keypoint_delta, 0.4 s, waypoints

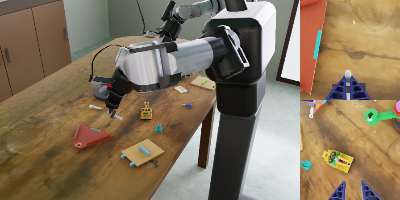R 11 616 1329, -49 65 -57, -39 42 82, 20. L -159 690 1062, -40 88 27, 30 -15 94, 7. Camera 788, 0 51 86, 100 0 0

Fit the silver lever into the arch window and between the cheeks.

R479504520488483493516504485 L526488544484478523501488538
